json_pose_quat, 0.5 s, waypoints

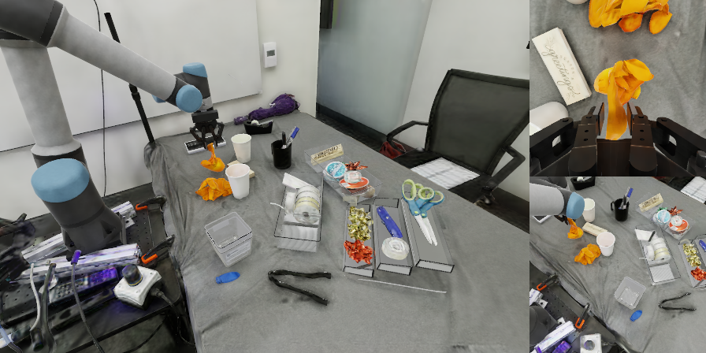R 437 217 137, 0 0 -100, -99 17 0, 27. Camera 245 -734 616, 33 75 -57, 89 -44 -7
{"arm": {"position": [0.437, 0.217, 0.137], "rotation": [0.001, -0.645, 0.764, 0.000], "gripper": 0.027}}

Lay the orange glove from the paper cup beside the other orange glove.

{"arm": {"position": [0.397, 0.226, 0.127], "rotation": [0.001, -0.644, 0.765, 0.001], "gripper": 0.028}}
